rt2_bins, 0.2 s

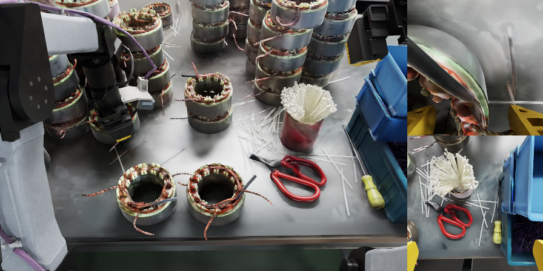R 266 -277 306, 46 0 -89, -1 -100 0, 93. L 387 216 45, -3 1 -100, -87 -50 2, 57. Camera -93 -2 539, 67 1 -74, -1 -100 -2

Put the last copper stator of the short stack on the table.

0 128 128 128 128 128 128 0 128 128 125 128 128 128 96
